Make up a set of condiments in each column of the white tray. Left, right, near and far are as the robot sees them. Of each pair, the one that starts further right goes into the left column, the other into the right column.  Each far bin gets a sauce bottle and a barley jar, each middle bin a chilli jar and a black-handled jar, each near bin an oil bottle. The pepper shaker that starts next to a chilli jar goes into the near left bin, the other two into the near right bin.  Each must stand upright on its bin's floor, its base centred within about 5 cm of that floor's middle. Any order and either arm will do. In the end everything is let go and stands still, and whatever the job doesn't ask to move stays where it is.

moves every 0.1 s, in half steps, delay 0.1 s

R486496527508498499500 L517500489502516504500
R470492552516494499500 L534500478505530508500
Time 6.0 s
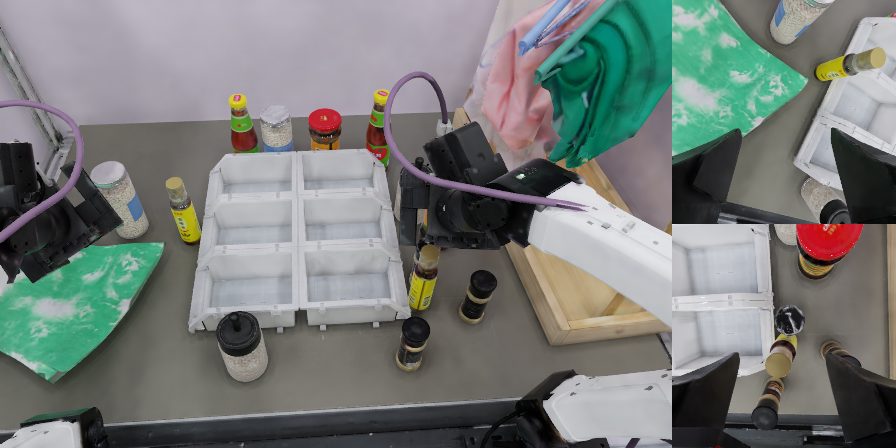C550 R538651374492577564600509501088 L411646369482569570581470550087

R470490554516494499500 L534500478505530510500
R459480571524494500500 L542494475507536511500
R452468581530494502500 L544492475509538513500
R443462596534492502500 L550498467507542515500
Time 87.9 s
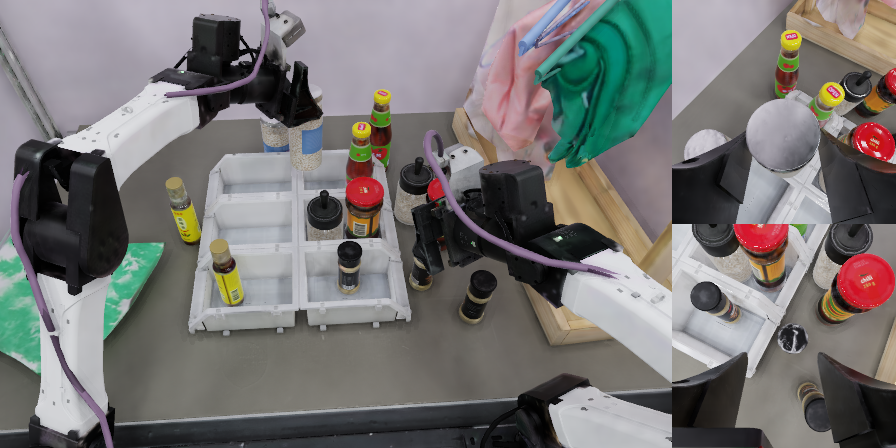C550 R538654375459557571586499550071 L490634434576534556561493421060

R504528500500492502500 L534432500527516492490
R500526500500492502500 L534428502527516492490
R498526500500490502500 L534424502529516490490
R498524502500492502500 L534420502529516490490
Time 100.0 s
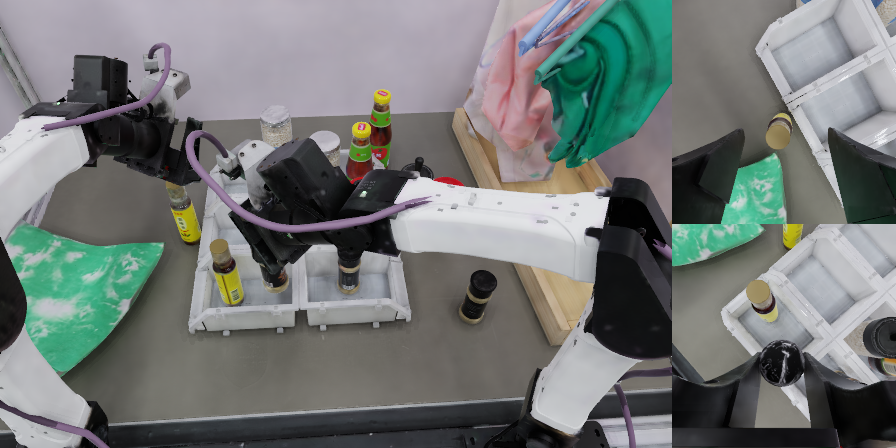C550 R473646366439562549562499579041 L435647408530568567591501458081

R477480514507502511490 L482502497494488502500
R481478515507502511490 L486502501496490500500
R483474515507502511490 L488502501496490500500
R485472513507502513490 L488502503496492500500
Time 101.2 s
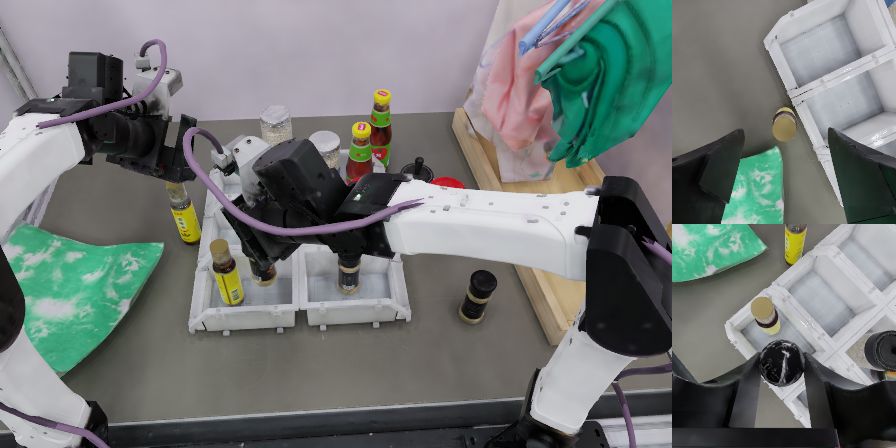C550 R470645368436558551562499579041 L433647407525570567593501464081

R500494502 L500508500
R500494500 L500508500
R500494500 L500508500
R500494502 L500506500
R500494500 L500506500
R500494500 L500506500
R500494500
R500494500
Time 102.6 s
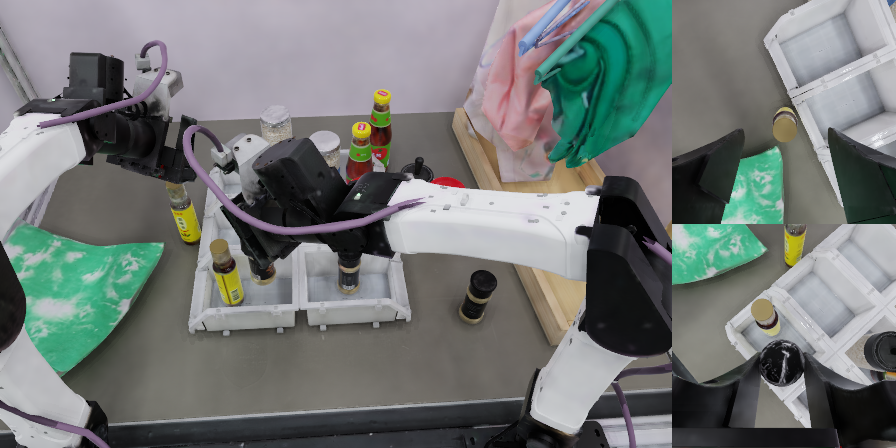C550 R470644368436557551562500578041 L433647407525570567593501464081

hold
R500526500 L502514500500500500478
R498554500 L502528500500500500478
R498580500 L502542500500500500484
R500600500 L500550500
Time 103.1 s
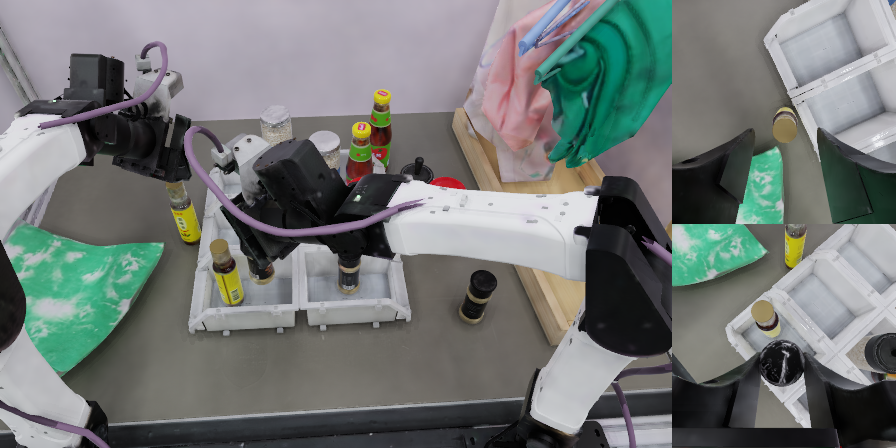C550 R470646368435556551562500578041 L433649407525571566593501464060

R500586500 L500538504
R494576504 L501528508
R494572504 L501522508
R496576504 L502522506
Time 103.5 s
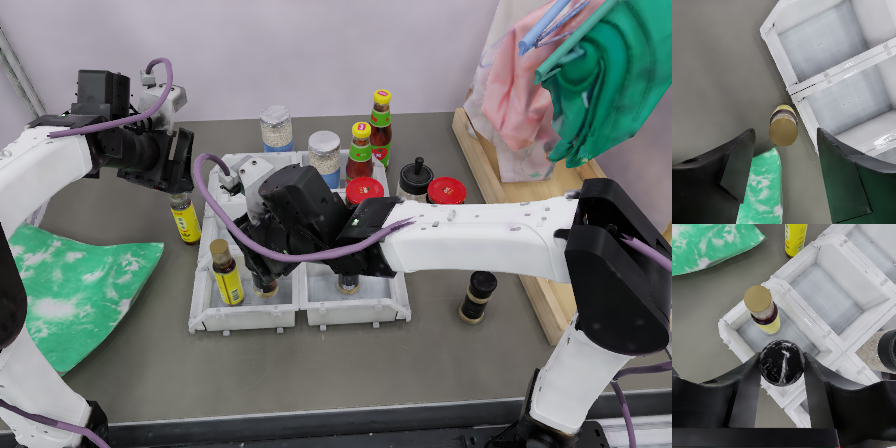C550 R470654368435556552562500578041 L433654406525571565593500464059

R500578502 L500524504
R500568500498500494490 L500518504
R502562500 L500518504
R502558500 L500518504
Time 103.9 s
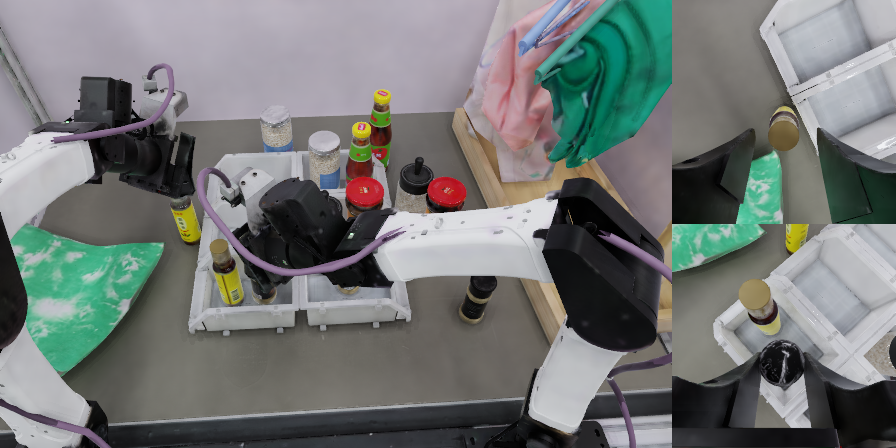C550 R469659368435556552562500578041 L433656407525571566593500464059

R504562500498500494490 L502520502
R506566498497500492490 L502522502
R508568499497500492490 L502522502
R508564497497500492490 L500518502
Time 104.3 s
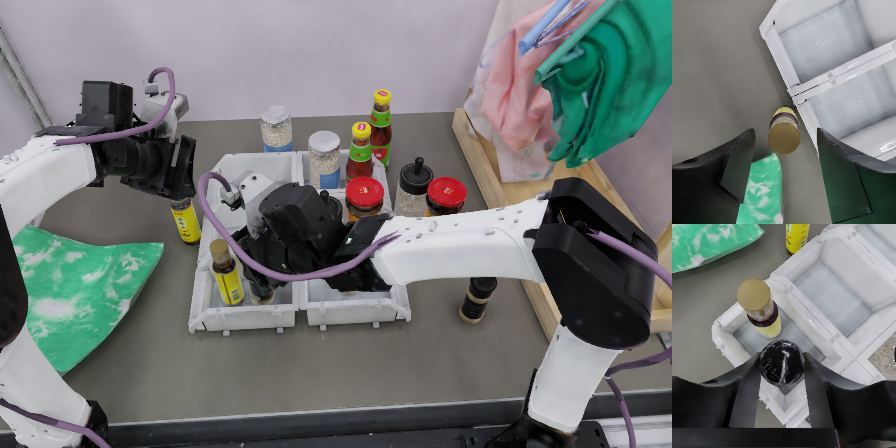C550 R468661368434555552562500578041 L433658407525571566593500464059

R508558497496500494490 L500514502
R508552497496500494490 L500510502
R510548497496500494490 L502510502
R510548497497500492490 L502510500
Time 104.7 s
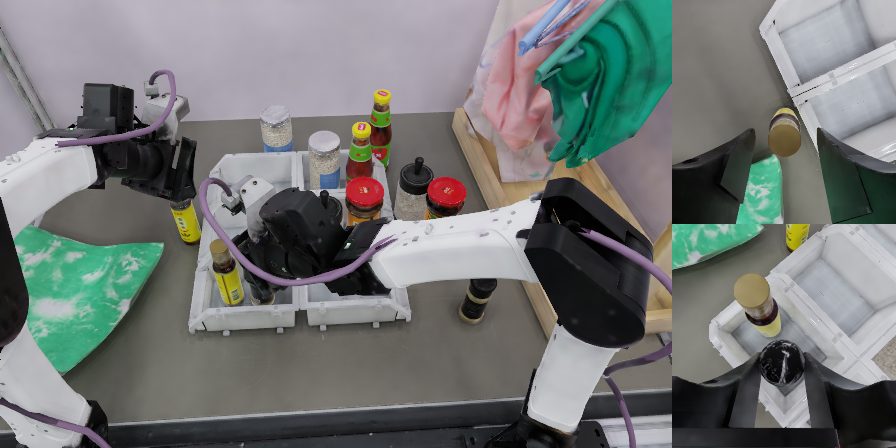C550 R468662368434554552562500578041 L433659407525571566593501464059

R510548497497500492490 L500510500
R510544497497500492490 L500510500
R508528499498500494490 L500504500
R504508502
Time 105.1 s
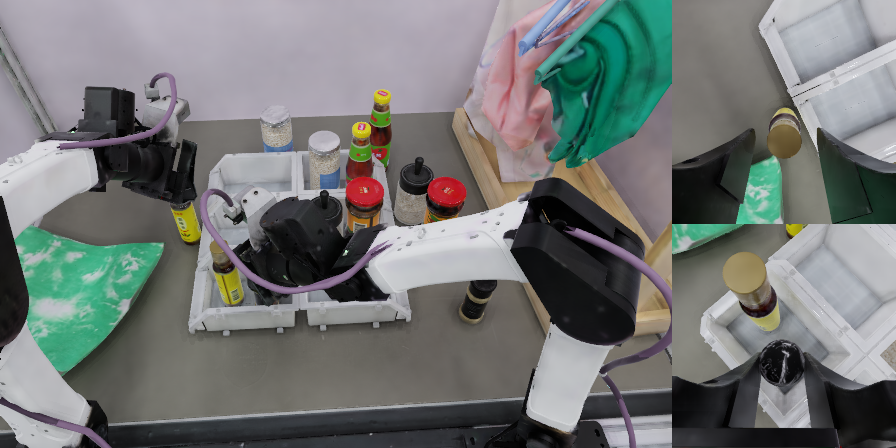C550 R469668368436557551562500578041 L433660407525571566593501464059

R500496502
hold
hold
hold
R502500502500500500525 L500500500500500500460
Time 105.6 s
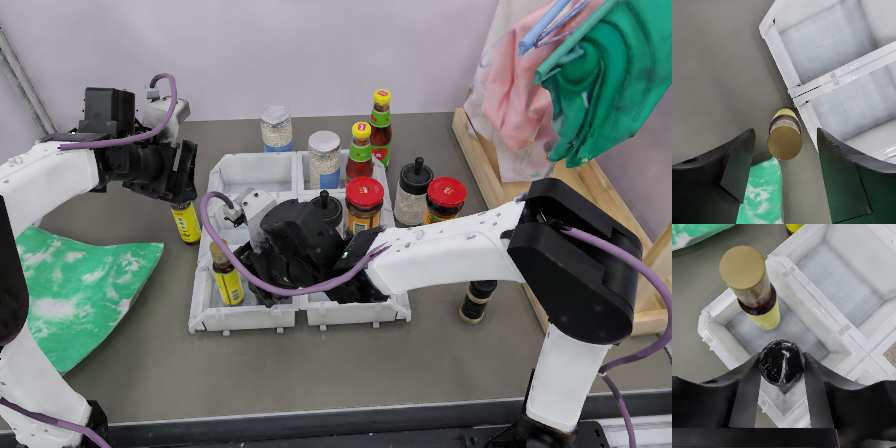C550 R469668368436557551562500578041 L433660407525570567593501464059

R500500500500500500525 L500500500500500500460
R500498500500500500524 L500500500500500500460
R502504496 L500500500500500500473
R506506496 L500500500500500500473
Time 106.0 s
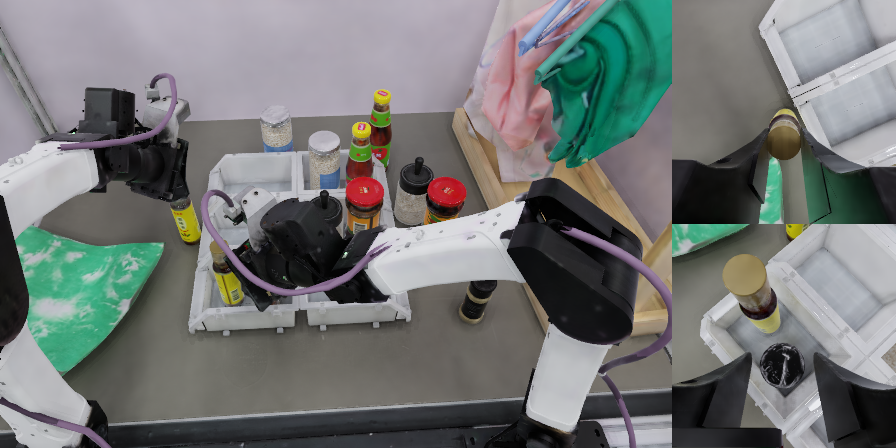C550 R469667368435556552562500578063 L433660407525570567593501464027

R506506498 L500500500500500500473
R506506498
R525490484496502496500 L494470498502504500490
R542472469496504494500 L490442497502506500490
R557460462494506494500 L489414491502506500490
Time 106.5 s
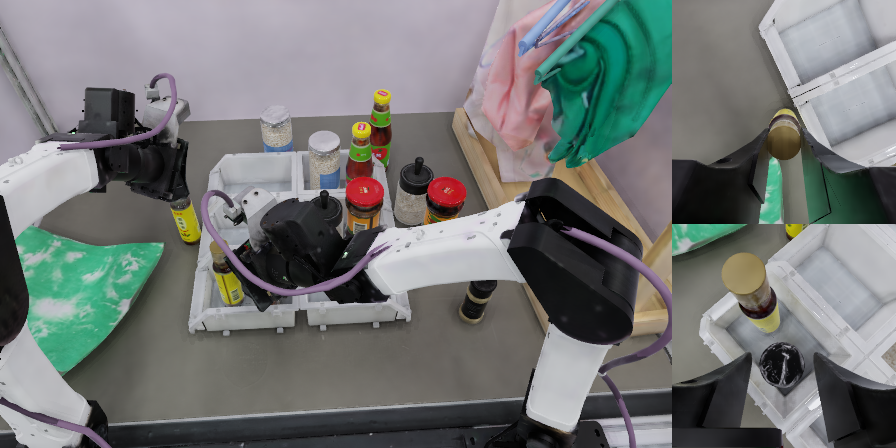C550 R470668368436557552563499578063 L433660407525570566593500464027

R561450460496508496500 L489386489502506500490
R549462463496508496500 L498380496508508501490
R552484466492508493500 L517372493512508499490
R556498470491508489500 L531372486512508499490
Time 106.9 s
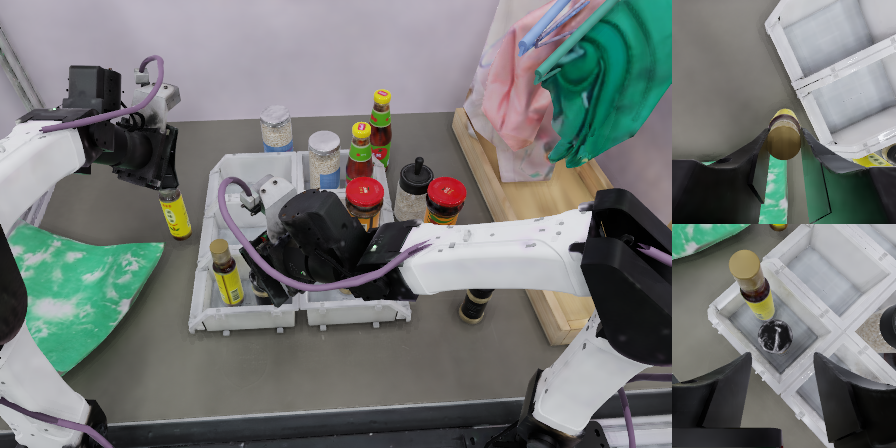C550 R477658364437555555565499576063 L430652406525573563593500463027

R560502472491508489500 L541374481512506499490
R568492477493510491500 L557374482514506499490
R576488479492512493500 L567380481516504499490
R587490482492514493500 L572392475514502497490
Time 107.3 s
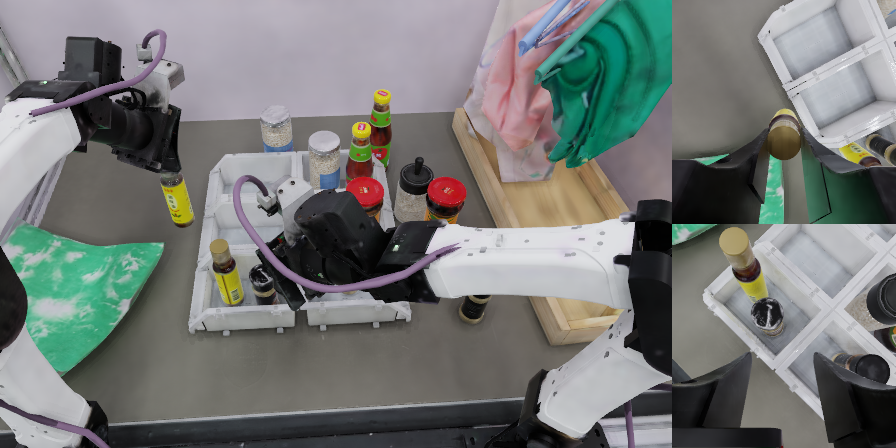C550 R484656361441558555568499574063 L435642404527573563591500459027

R593494486490516493500 L572402473512500497490
R597500491491516491500 L570406471512498497490
R597504493491516489500 L570408471512496497490
R597508491489516489500 L570410471512496495490
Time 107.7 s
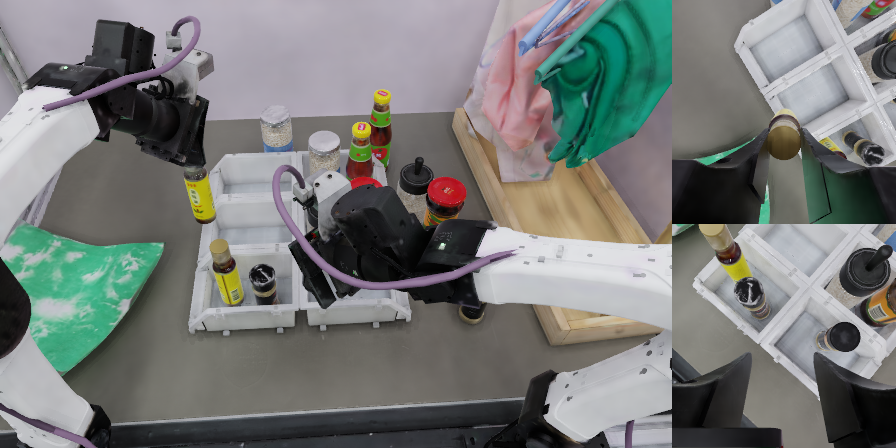C550 R496651360444559558572500570063 L447636401530573561590501455027

R597510489489516489500 L570412469512496495490
R597510487489516489500 L568416469512496495490
R595512484489514489500 L568420469512496495490
R593514484487512489500 L570426469512496495490
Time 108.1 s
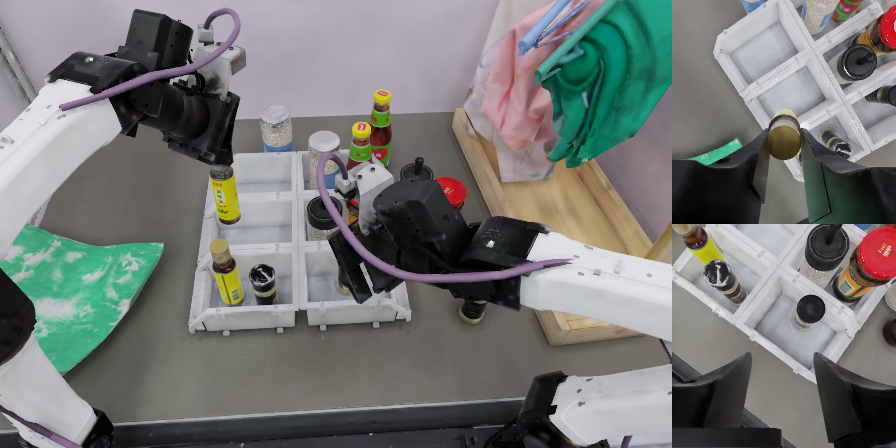C550 R509649360450560562577500563063 L459630396531574560588501453028

R591516484487512489500 L568432469512494495490
R587518482487508489500 L568440467510494495490
R586520478485506489500 L568446467510494495490
R584522478485504489500 L568452467509494493490
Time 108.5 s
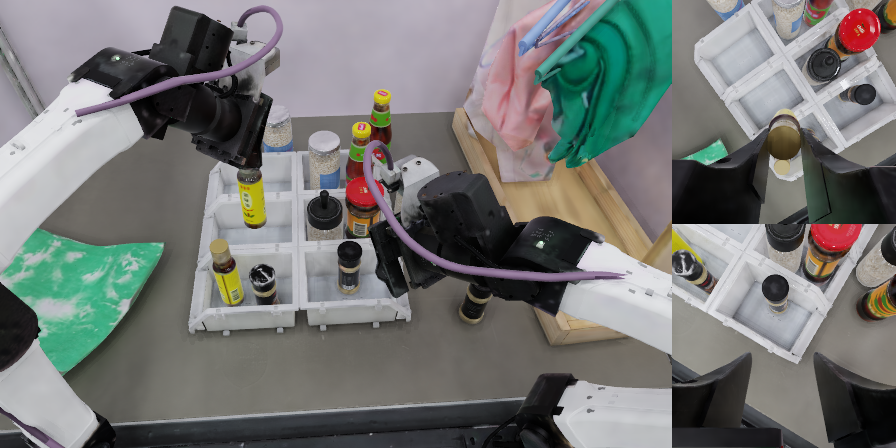C550 R523647361456561566583500555063 L471627390533573560587501450027

R584524478485504489500 L568458469509494493490
R580530477485502489500 L568464467509494493490
R578532475485502491500 L567468464508494495490
R576538477485502491500 L565474462509496493490
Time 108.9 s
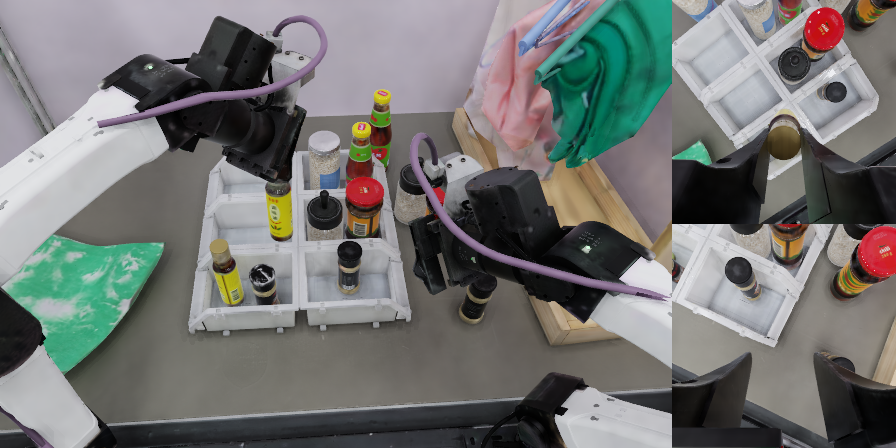C550 R537647361463563568588499548063 L483626383535573558585501448027

R572542477484500493500 L561480460509496493490
R566546478484502493500 L553488464509496493490
R554548480484502495500 L544496469509496493490
R539544483486500497500 L536500476509496493490
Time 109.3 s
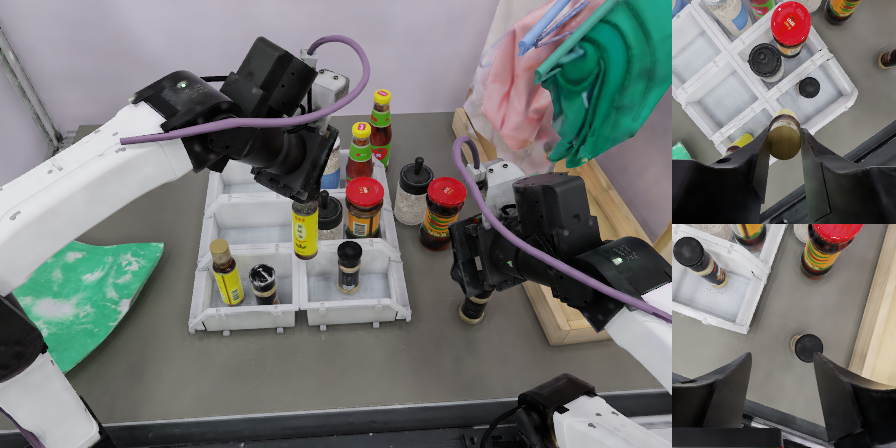C550 R551650361472566570592498539063 L492628375537574557583501445027

R519534483488496499500 L525486490511494491490
R513530485490494499500 L522476496513492489490
R509528487490494501500 L522472498515494489490
R511530487490496501500 L520474497515494489490
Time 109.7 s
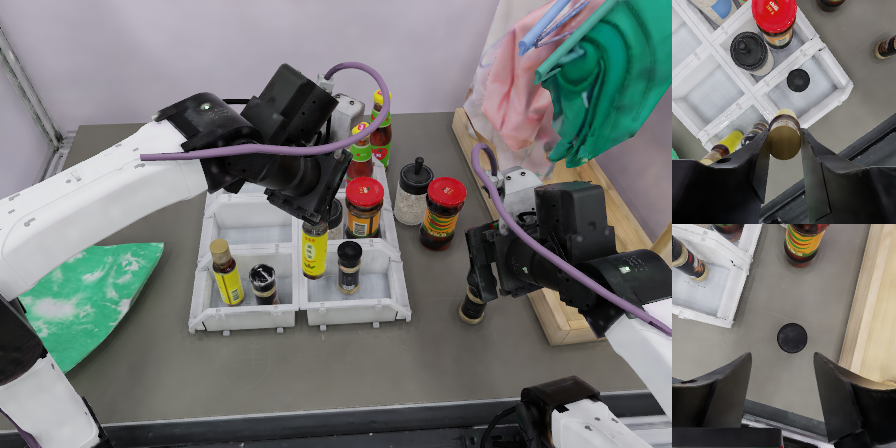C550 R556653360475567570593497536063 L496633371536575555583501444027

R511526489492498501500 L518474495513494489490
R505524488492496501500 L516470497513494489490
R503524488492496501500 L516466497513494487490
R505522490492498503500 L516466497513496487490
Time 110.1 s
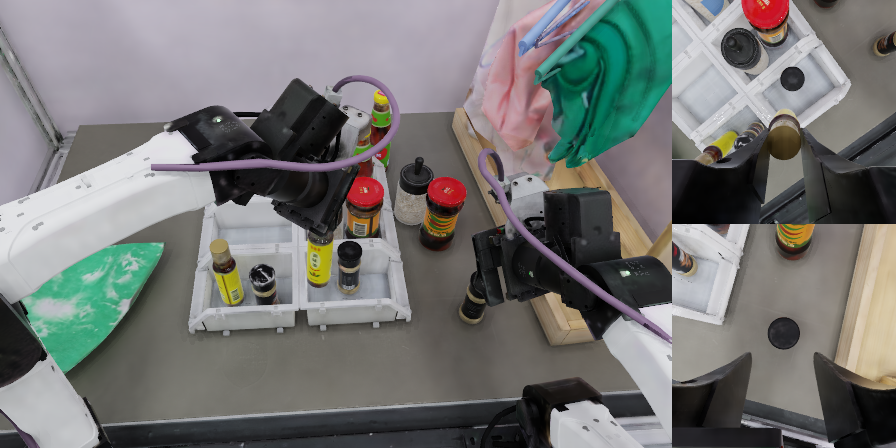C550 R559655360478568570594497533063 L498636369536576555582502443027

R505522490492498503500 L514466497513496487490
R499518490494496504500 L512460501513494487490
R493514491494494504500 L510454503515494487490
R489512491496492504500 L508450507515494487490
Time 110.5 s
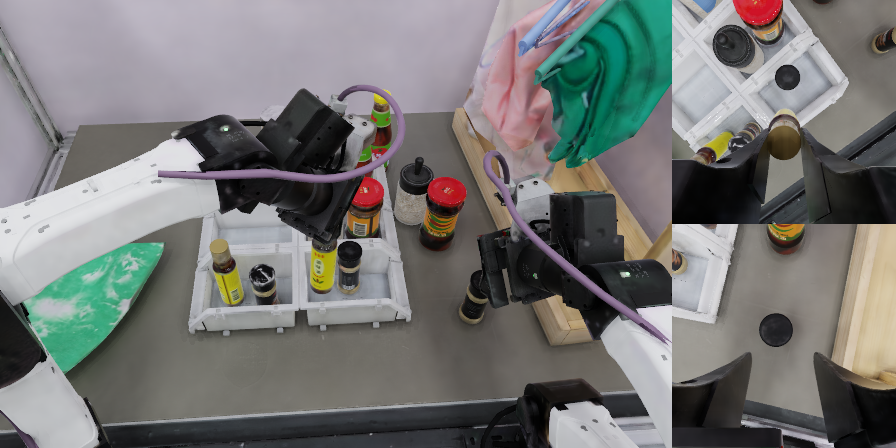C550 R562657360480569569595497531063 L499638368536576554582502443027

R489510491496492504500 L506452506515494487490
R489510491496492504500 L504452506513494487490
R490510493496494504500 L504454506513494487490
R492508493494496504500 L504456504511494489490
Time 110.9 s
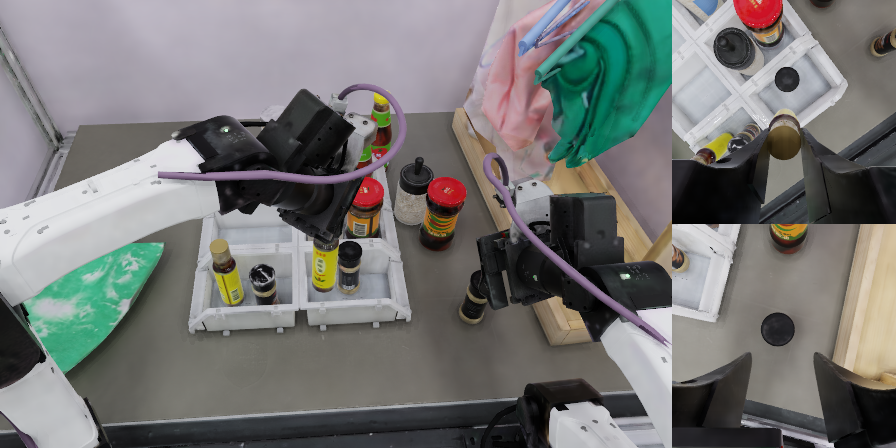C550 R561657359478569569594497533063 L499637368536575555582502443027

R494506496496496502500 L504464504509496491490
R496506496 L504480504506498494490
R498504496 L504490504
R500504496 L504496504
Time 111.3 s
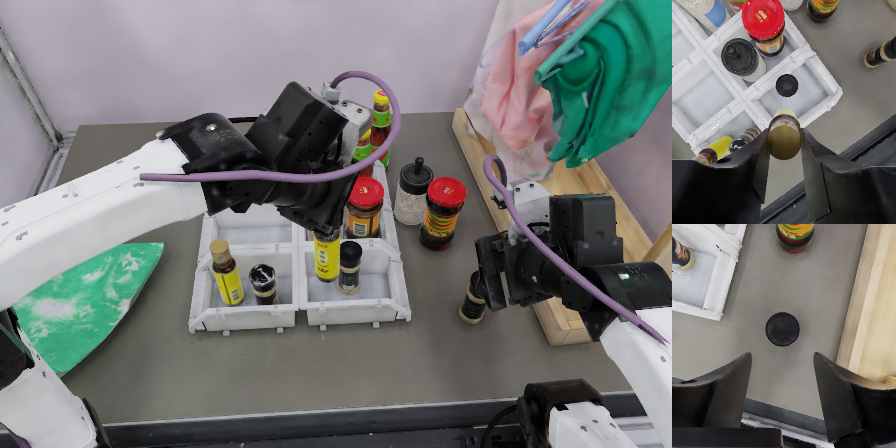C550 R560658359476569568594499535063 L499632368538571559584501445027

R500504498 L504498500
L502498500
hold
hold
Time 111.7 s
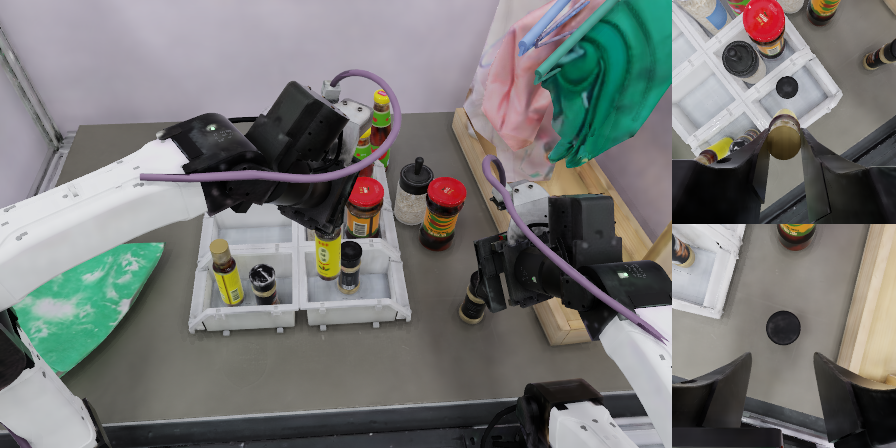C550 R560658359476570567594499535063 L499632368538570560584501445027

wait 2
R500508506500502500508 L504522500
R499518514500502500508 L506546502
R497526520500502500506 L504570500
R494526528 L500588498
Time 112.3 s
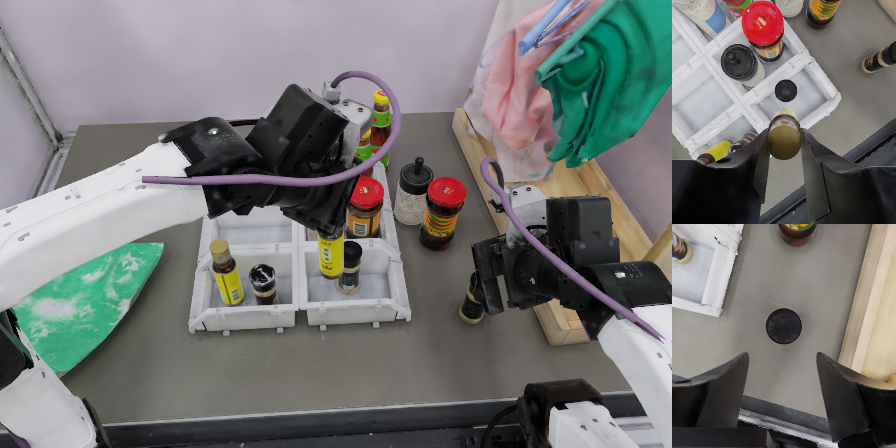C550 R560661358476572565594500535069 L500634369539569561584500445027

R492520536508502501500 L500588498
R489512537510502503500 L502574500
R492504536512502503500 L504550502
R494500534512504503500 L504542502
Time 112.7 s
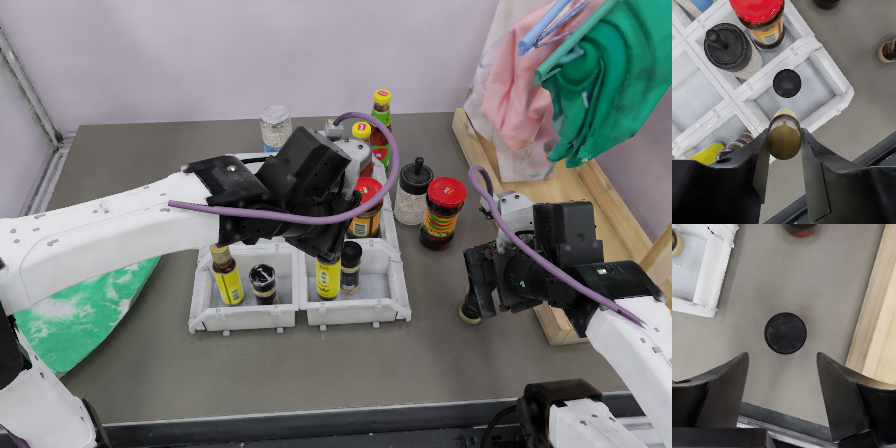C550 R559667360476574563593500536069 L500647368538571559584501445027

R494498530512504503500 L504536502
R494498528510504503500 L500540500
R494498526510504501500 L496542496
R496496522510504501500 L496534496
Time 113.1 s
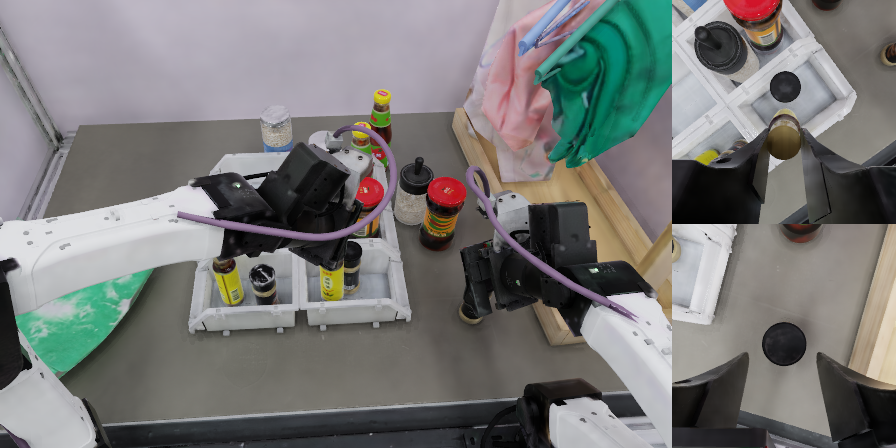C550 R559668362475573564593500536069 L501652369539570560584500445027

R496496522510504501500 L496530498
R496496522508504501500 L496530496
R496496522508504503500 L494536496
R496500522508504503500 L490542493496500506490
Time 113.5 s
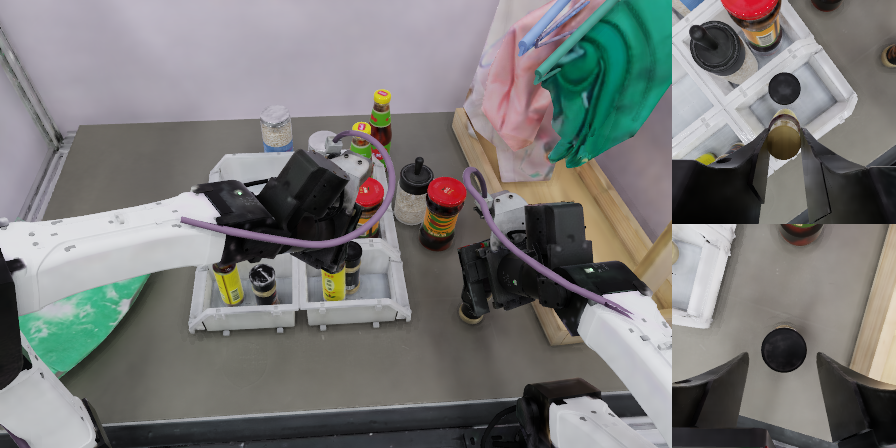C550 R558669363475573564593500536069 L501653369540568561584500445027

R497498520508504503500 L490542493496500506490
R497496518508504503500 L492536493496500506490
R497490518508504503500 L492532495496500504490
R497490516508504503500 L492530493496500506490
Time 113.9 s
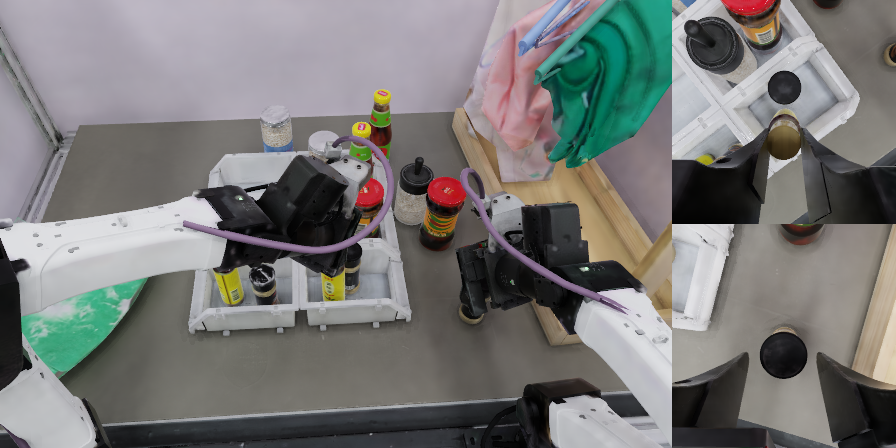C550 R558671364475573564593500536069 L501655369540568561584500445027

R497490514508504501500 L492530493496500506490
R497490514508504501500 L490532493496500506490
R499492512506502500500 L490532493496500506490
R501496508 L490530493496500506490
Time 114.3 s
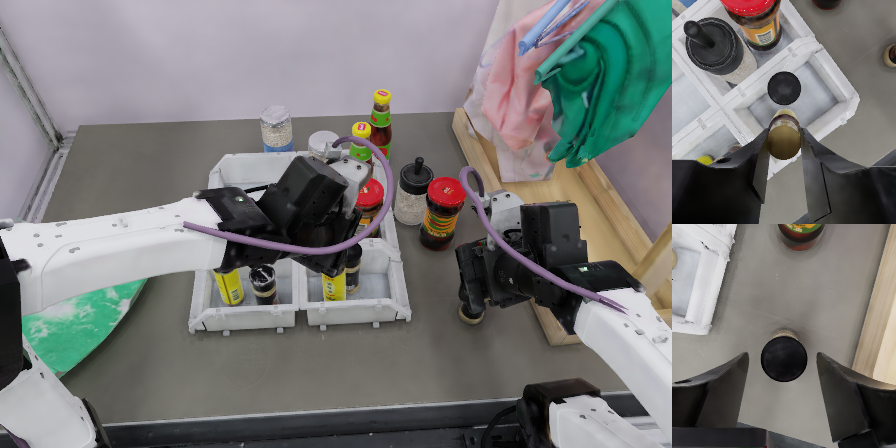C550 R558670365476572565594500535069 L501656369540568561584500445027

R502498504 L494520496496500504490
L498510500
L500508500
L500506500
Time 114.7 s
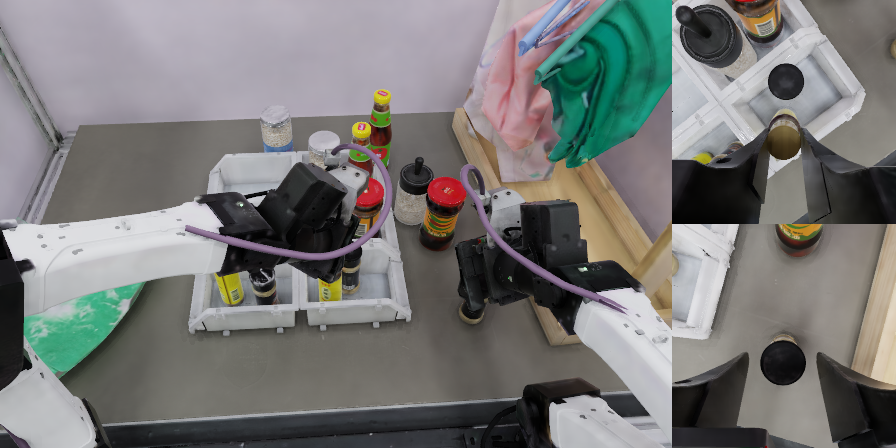C550 R557669366476570567594499535069 L500658368539570560584500445027

L500506500
L500504500
hold
hold
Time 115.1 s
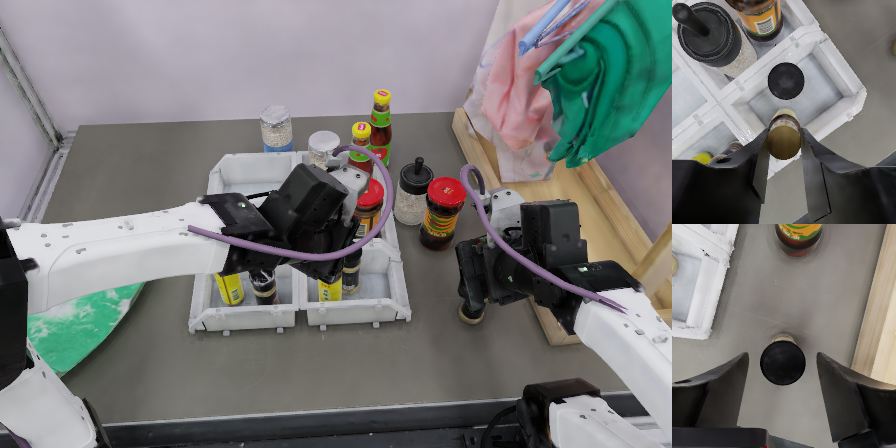C550 R558669366476570567594499535069 L500659368539570560584501445027

hold
R500500500500500500460 L500500498500500500540
R500500500500500500460 L500500498500500500540
R500500500500500500460 L500500500500500500540
